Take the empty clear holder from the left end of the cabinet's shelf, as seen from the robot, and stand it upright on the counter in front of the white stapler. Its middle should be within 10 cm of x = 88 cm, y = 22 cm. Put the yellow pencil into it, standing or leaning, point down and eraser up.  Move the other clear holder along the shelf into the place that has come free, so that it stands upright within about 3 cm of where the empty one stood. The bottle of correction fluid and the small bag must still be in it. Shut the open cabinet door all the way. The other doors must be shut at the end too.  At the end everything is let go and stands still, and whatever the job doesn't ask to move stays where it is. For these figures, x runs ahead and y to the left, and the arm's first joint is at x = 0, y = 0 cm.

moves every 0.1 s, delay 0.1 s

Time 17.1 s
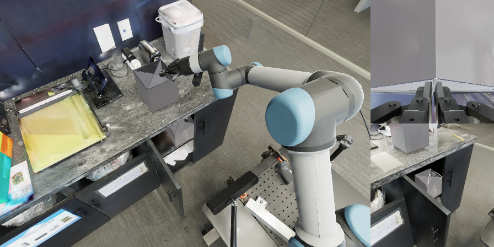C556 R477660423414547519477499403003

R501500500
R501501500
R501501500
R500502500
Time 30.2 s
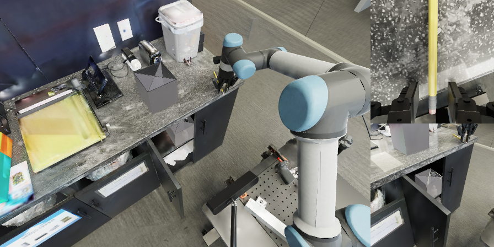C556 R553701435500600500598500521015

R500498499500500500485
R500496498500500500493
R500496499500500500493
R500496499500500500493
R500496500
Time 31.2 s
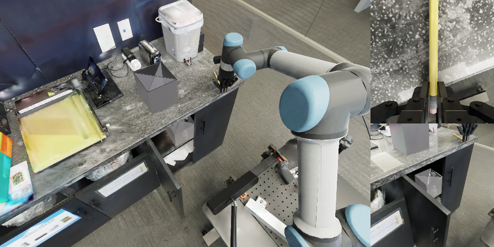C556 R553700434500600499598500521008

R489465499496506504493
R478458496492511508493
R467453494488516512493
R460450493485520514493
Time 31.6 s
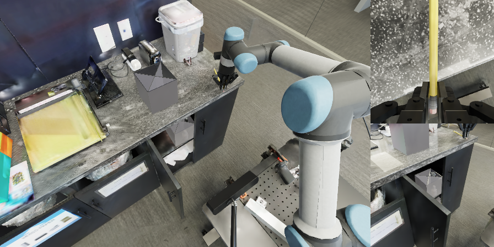C556 R551693434498600496598503517008

R457449492484522515493
R455449492483523516493
R466463494487517512493
R476476496491512509493
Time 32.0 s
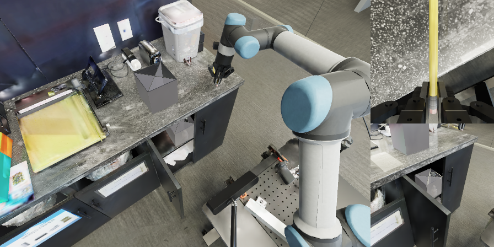C556 R541681431484598485599516499008

R486488498494507505493
R493496500497503503493
R497500500
R498502501
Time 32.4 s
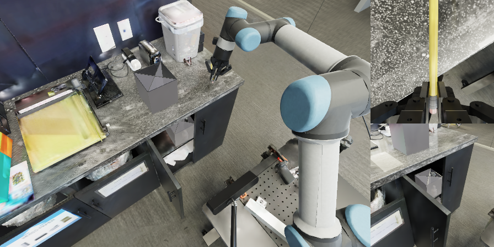C556 R537676430477596481597521490008

R499503501
R500503501
R500502501
hold
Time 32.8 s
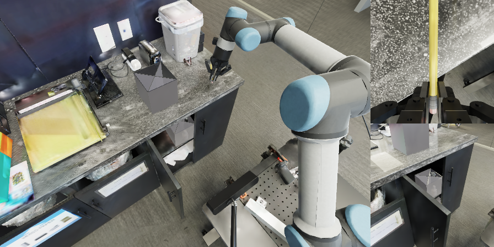C556 R537676431476595481597522490008

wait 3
R489488498496506503493
R478476496492511507493
R468465493488517511493
R460457492485520514493
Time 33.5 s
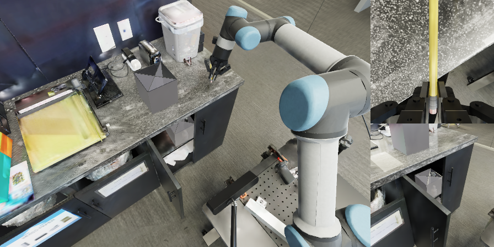C556 R534673430472594479596525484008

R457453491483522515493
R455451491482523516493
R455450491482523516493
R455450491482523516493
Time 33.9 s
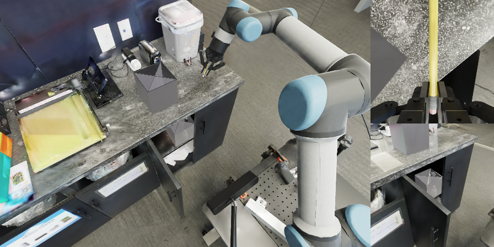C556 R525663428458587473588532466008

R455450491482523516493
R454449492482523517493
R454447491482523517493
R454446491482523517493
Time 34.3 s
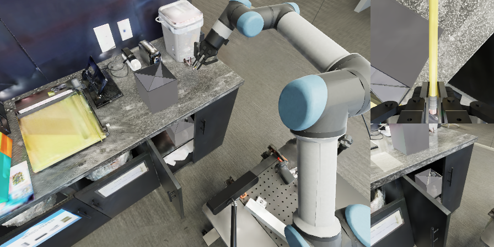C556 R514652427442576471575536445008

R454445491482523517493
R454446490482523516493
R455447490482523516493
R455448490483523516493
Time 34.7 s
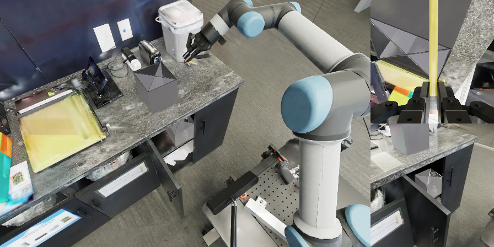C556 R503640425427563473557536426008

R458451489483523517493
R459454489483523517493
R462458489482522517493
R465461489482522517493
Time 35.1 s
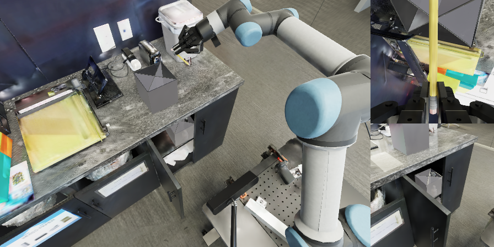C556 R493629424415549482536530412007

R468466489482522517493
R470469489482522517493
R472472489482522517493
R473476489482522517493
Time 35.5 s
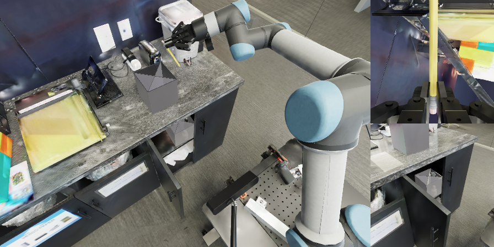C556 R485621423406535493515520403007

R474479490482522517493
R475480490482522517494
R475481491482522517494
R475481492482522518494
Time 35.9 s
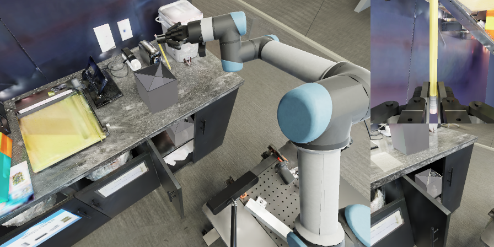C556 R479615421403522508494507400007

R481492494486517514494
R487503495490512510494
R493514496494506506494
R496521497496503503494
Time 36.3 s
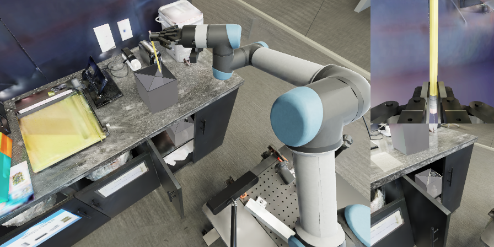C556 R474612420403512520479494402007

R498525498
R498527498
R499527498
R499527498
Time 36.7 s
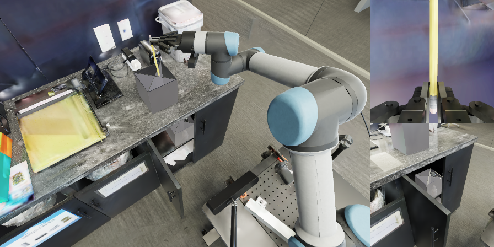C556 R474617420403510522477491403007

R499527498
R499527498
R499528498
R499528498
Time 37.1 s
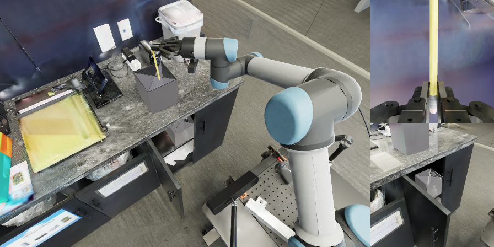C556 R474622420403510522477491403007

R499528498
R499528498
R499528498
R499527498
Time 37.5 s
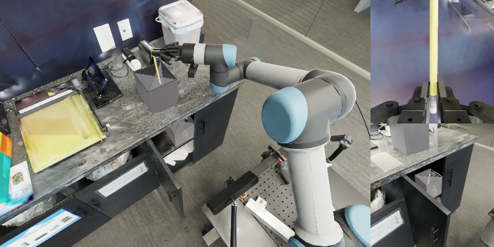C556 R474629420403510522477491403007

R499527498
R499527498
R499527499
R499527499
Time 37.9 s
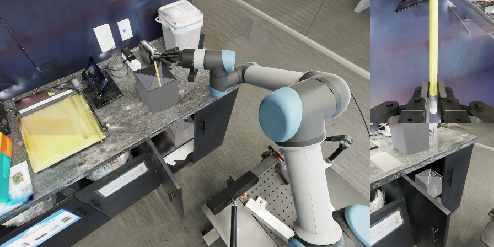C556 R474634420403510522477491403007

R499527498
R499528498
R499528498
R499527498
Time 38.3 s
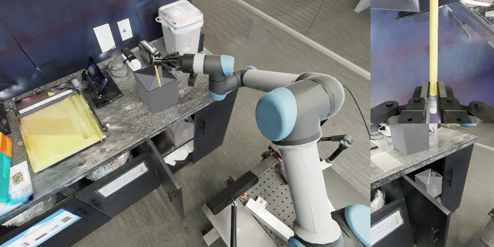C556 R474640420403510522477491403007

R499527498
R499527498
R499527498
R499527498
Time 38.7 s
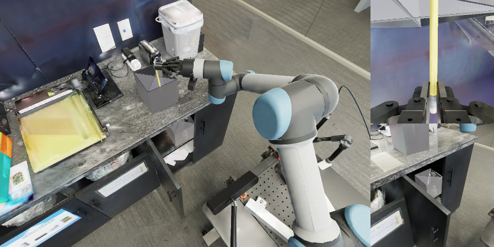C556 R474646420403510522477491403007

R499528498
R500528498
R500528498
R500527498
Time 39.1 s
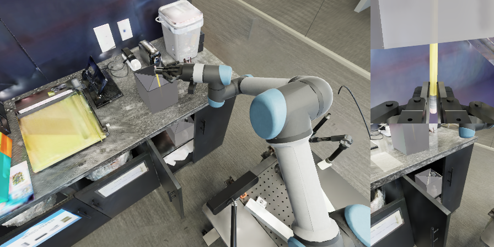C556 R474653420403510522477491403007

R499521498499500500524
R499515498499500500524
R499510498499500500524
R499506498499500500524
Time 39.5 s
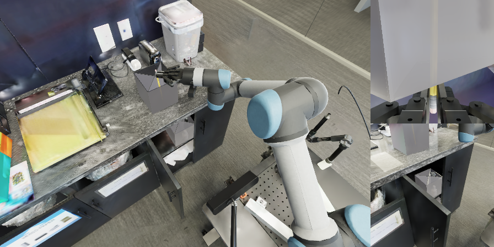C556 R474657420403510522477491403012

R499504498499500499513
R499503498
R500502499
hold
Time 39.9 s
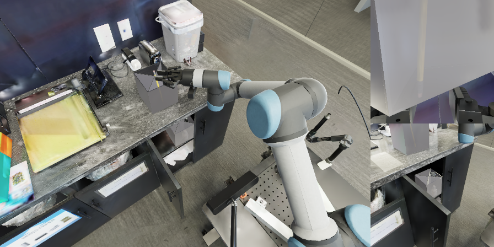C556 R473659419403511522477490403031

R500498500
R500496500
R500496500
R500496500
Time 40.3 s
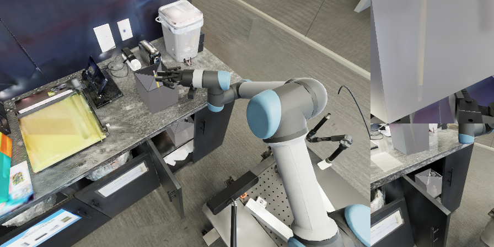C556 R473659419403511522477490403031

R518485495505499495500
R535474490510499490500
R553463486508499485485
R565455482505499483485
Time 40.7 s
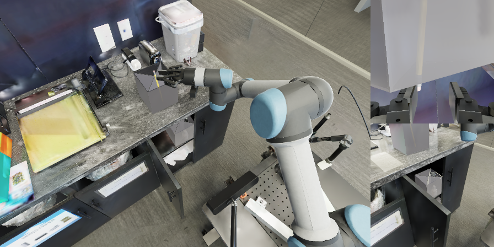C556 R477656418403514522477494403031

R573451480501499482470
R558463483499499486470
R559462482498499487482
R542474487498500491485
